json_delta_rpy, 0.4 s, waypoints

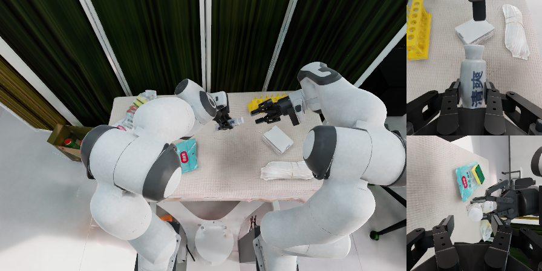R 482 -156 252, -14 86 -48, 5 49 87, 56. L 479 -42 203, 7 -60 -80, -100 -8 -2, 31. Camera -98 43 1098, 49 3 -87, 5 -100 -1

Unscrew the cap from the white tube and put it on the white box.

{"right": {"position": {"x": -0.1, "y": 29.2, "z": -14.9}, "rotation": {"roll": 2.5, "pitch": 7.4, "yaw": -9.1}, "grip": 0.65}, "left": {"position": {"x": 1.6, "y": -2.5, "z": 1.5}, "rotation": {"roll": 0.1, "pitch": 0.9, "yaw": -2.2}, "grip": 0.00}}
